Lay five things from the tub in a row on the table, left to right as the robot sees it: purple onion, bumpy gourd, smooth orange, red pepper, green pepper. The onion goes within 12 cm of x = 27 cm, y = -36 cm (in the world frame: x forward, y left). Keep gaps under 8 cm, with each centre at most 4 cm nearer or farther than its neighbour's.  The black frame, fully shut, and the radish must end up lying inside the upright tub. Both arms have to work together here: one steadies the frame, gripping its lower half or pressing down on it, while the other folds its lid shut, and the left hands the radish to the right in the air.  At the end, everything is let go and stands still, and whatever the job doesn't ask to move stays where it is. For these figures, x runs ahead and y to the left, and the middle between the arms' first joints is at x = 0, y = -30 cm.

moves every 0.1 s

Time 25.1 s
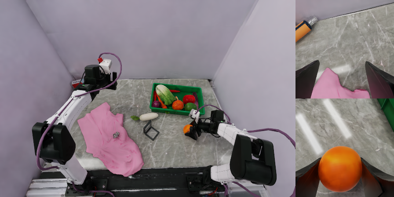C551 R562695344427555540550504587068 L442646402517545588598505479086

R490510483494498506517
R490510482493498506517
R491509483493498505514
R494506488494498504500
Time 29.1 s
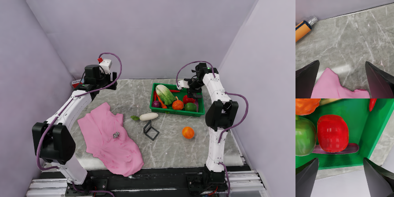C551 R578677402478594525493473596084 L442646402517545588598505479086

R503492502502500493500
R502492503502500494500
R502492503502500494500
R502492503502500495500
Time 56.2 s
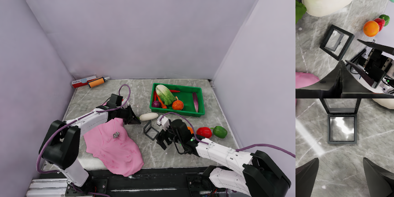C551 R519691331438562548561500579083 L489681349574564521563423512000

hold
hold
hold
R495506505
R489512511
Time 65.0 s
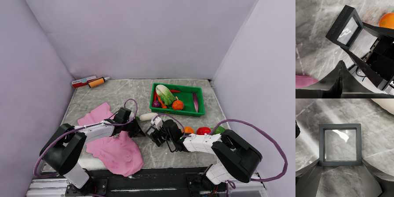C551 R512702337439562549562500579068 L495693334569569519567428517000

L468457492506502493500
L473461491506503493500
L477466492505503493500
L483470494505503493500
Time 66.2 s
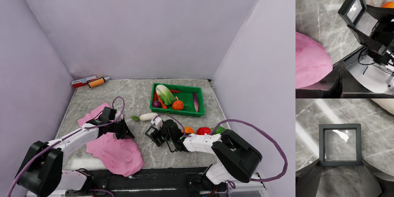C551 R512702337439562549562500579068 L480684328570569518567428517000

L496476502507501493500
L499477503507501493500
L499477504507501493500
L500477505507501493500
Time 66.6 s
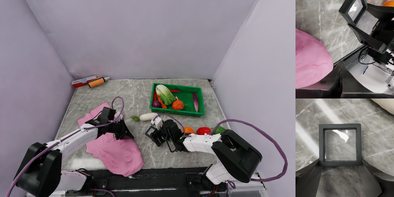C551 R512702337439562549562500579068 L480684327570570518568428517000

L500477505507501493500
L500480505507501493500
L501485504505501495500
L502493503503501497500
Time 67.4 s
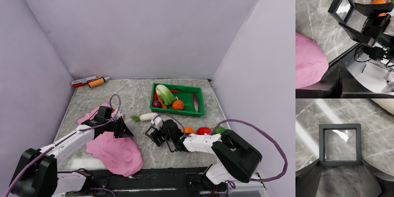C551 R512702337439562549562500578068 L480678328574564521563423512000

hold
hold
hold
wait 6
L510508505
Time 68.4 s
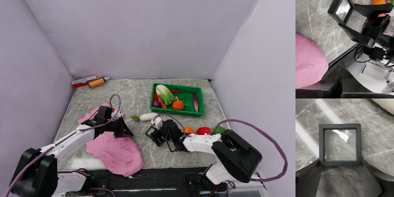C551 R512702337439562549562500578068 L480678328574563521562423511000

L522514510
L532520515
L539520518
L540514523503497499500
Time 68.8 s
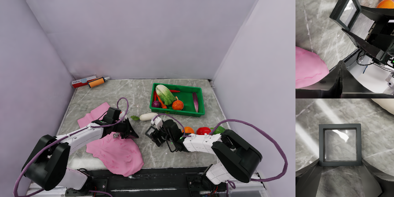C551 R512702337439562549562500578068 L488688329573566516565425513000

L542509528504496498500
L544505532506496497500
L543503531506496497500
L539505528505497497500
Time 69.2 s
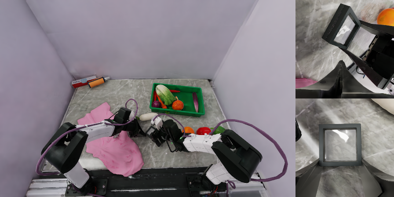C551 R512702337439562549562500578068 L499694335573566517565425513000

L535506525505497497500
L529508522505497497500
L524509519504497497500
L517509515504497498500
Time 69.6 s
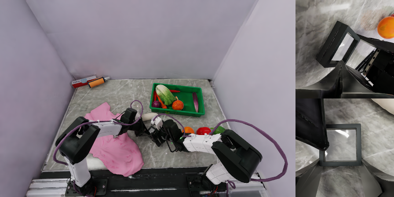C551 R512702337439562549562500578068 L505700339574565518564424513000

L513511513504497498500
L507513508503497500500
L504515505501498502500
L500515502500498504500
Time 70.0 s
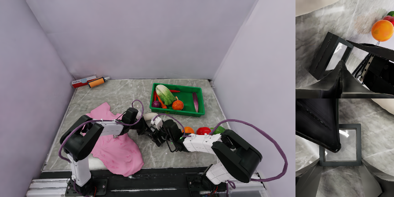C551 R512702337439562549562500578068 L509699341577560520560420510000

L499515500499498505500
L498515499498497505500
L497515499498497505500
L497515499498497505500
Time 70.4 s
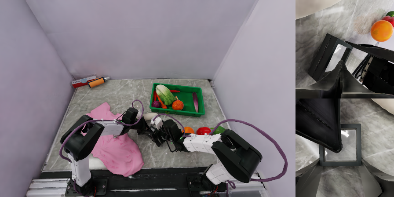C551 R512702337439562549562500578068 L509700342578559521559420509000

L497515498498497506500
L496503497498498506500
L494490497498498506500
L484480493498498506500
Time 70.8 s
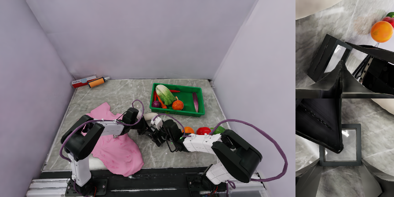C551 R512702337439562549562500578068 L509700342576561521560421510000

L474470489498498505500
L473466488499499503500
L469462485
L465460487502501497500
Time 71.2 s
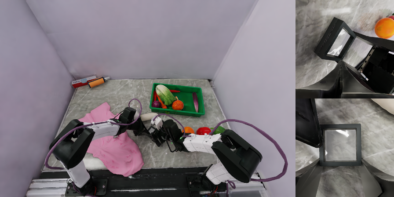C551 R512702337439562549562500578068 L502695338571567521566426514000

L461462484502502496500
L462461482502503495500
L468461481502505494500
L473465481502506494500
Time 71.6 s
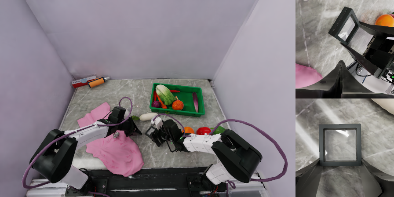C551 R512702337439562549562500578068 L490688335569568524566427516000

L478469482501506494500
L484475483501506494500
L487477485501505494500
L489477486501505493500
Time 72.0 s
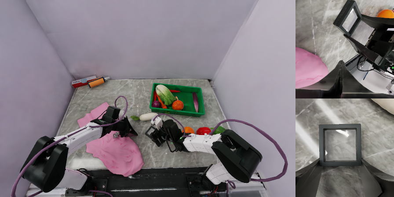C551 R512702337439562549562500578068 L484686332569569522567428515000

L490476488502504493500
L492476490502504493500
L493477490502504493500
L494477490502505493500
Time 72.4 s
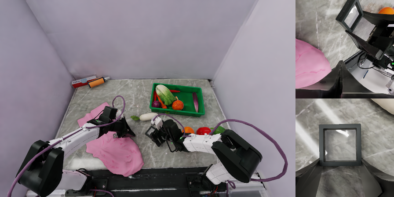C551 R512702337439562549562500578068 L481684330569569522567428516000

L493477491502504493500
L496477491503504492500
L498478493503504492500
L501479494503504492500
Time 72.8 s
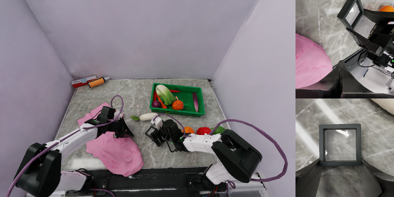C551 R512702337439562549562500578068 L480683329569569521567428516000

L501481494503504493500
L501481495503504493500
L501481496503503492500
L502483496503503493500
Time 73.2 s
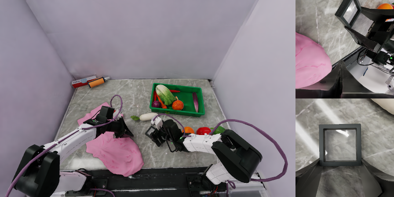C551 R512702337439562549562500578068 L479681329570568521566427515000

L502488496502503494500
L503494497501502497500
L502499498
L501501500
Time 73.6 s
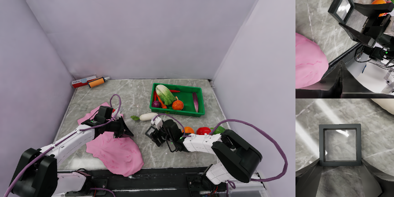C551 R512702337439562549562500578068 L480678328574564521563423512000

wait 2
L501500502
L501500502
L501500502
L500500502
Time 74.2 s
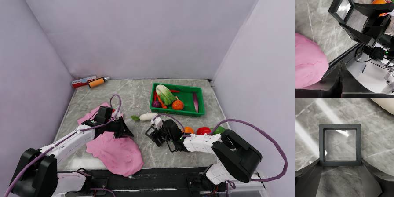C551 R512702337439562549562500578068 L480678328574564521563423512000

hold
hold
hold
R500500500500500500490
hold
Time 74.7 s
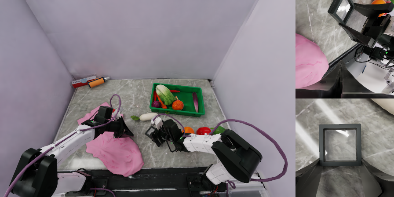C551 R512702337439562549562500578068 L480678328574564521563423511000

hold
R500499500
R500489500
R500479500
R501465500
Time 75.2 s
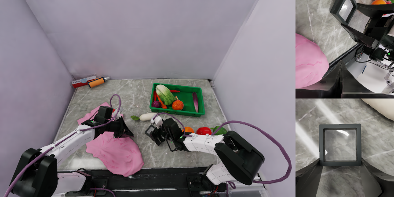C551 R511698338438560550562499578068 L480678328574564521563423511000

R502458498
R505457495497500497490
R507461491494500495490
R509473489493500494490
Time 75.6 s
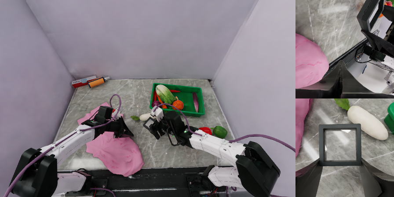C551 R509678341435555553562498578068 L480678328574564521563423511000

R510483488492500493490
R511500487492500493490
R510509488492500494490
R508512490494500495490
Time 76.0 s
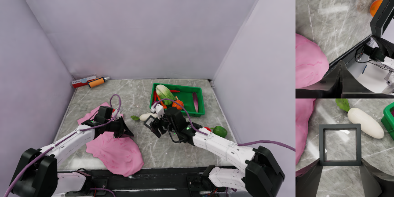C551 R510674340437559551562499578068 L480678328574564521563423511000

R506510492495500496490
R505508494496500497490
R504507495497500497490
R503505496
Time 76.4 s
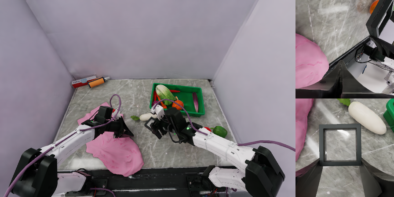C551 R511675338438562549562499578068 L480678328574564521563423511000

R502503498
R501502499
hold
hold
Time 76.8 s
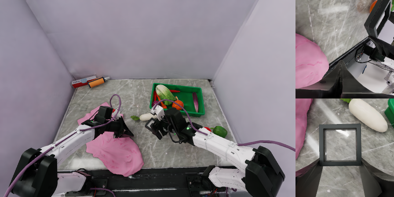C551 R512676338439563548562500578068 L480678328574564521563423511000

hold
R510498512499505500490
R520497523498510500490
R519497522498510500490
R525499528498513500490
R527503528496514499490
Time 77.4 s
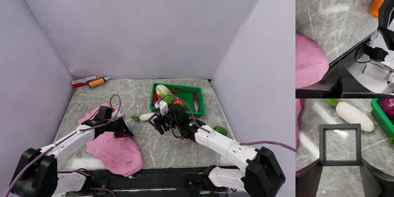C551 R517673344443562554569500572068 L480678328574564521563423511000

R532505533494517498490
R535505537494519498490
R535505536494519498490
R536506534494519498490
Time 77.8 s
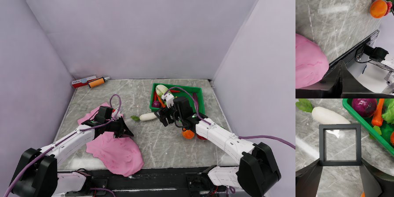C551 R526672355453564561580502559068 L480678328574564521563423511000

R537506535494519497490
R537506535494520497490
R537506535494520498490
R538508534494520498490
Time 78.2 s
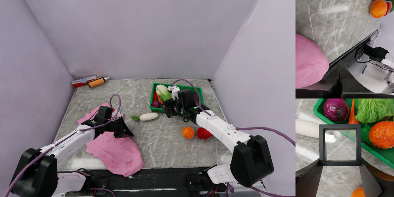C551 R536671367465567566590503544068 L480678328574564521563423511000

R539508534494520498490
R538508534494520498490
R538508533494520498490
R539509533494520498490
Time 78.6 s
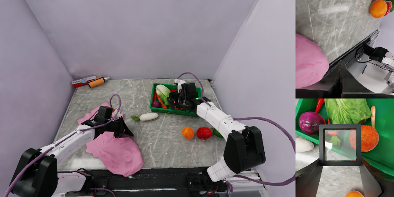C551 R545670378478569569596503528068 L480678328574564521563423511000

R540510532494520498490
R541511532493521498490
R541512532493521498490
R540512531493521498490
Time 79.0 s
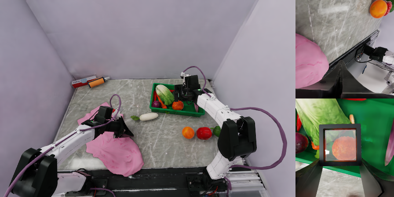C551 R555670389491571570599503510068 L480678328574564521563423511000

R541513530493521497490
R542514530493521497490
R542514529493521497490
R542521527492521498490
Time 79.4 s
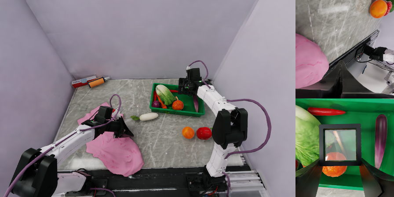C551 R564670401504573568600502492068 L480678328574564521563423511000

R541528525492521498490
R537532520492519498490
R527543510493514498490
R519551501494510498490
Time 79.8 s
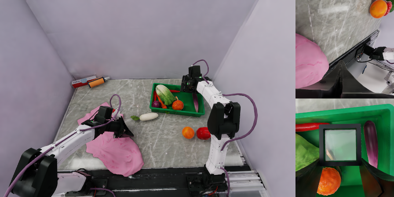C551 R572677408513576564598501478068 L480678328574564521563423511000

R513548498496506498490
R511553498497505498490
R510557500498504498490
R510556500499504498490
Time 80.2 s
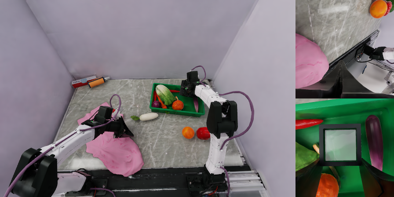C551 R572686408515577562597500477068 L480678328574564521563423511000

R510551500499504499490
R510536501500504499490
R510523502500504499490
R510516501500504498490
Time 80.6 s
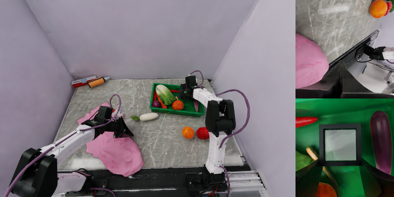C551 R572695408515577562597501476068 L480678328574564521563423511000

R510516499499503498490
R511517497498503498515
R510517496498503498515
R510517495497503499514
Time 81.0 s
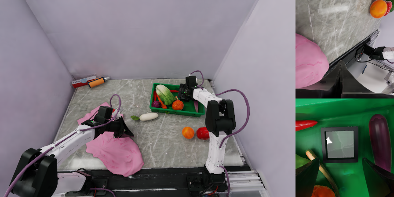C551 R573696409516576563597500475081 L480678328574564521563423511000

R508514494497502499500
R504495496
R501475498
R499454499
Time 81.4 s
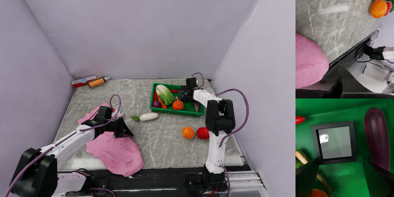C551 R575699407518578560596498474082 L480678328574564521563423511000

R498435501
R491429496498500506500
R483432486494501511500
R476446473489500517500
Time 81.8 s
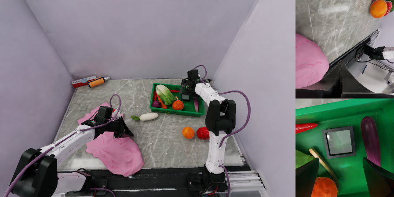C551 R574686409516580558596501472082 L480678328574564521563423511000

R469461464486500521500
R466472459483499524500
R465474460483499525500
R472475470488499520500
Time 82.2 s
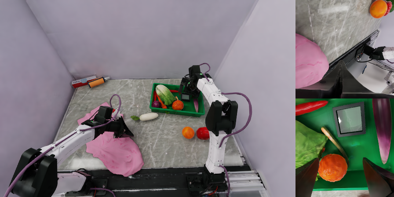C551 R567680401502589546594513470082 L480678328574564521563423511000

R474479473489499518500
R476484473489499517500
R476484476490499516500
R479484480492499514500
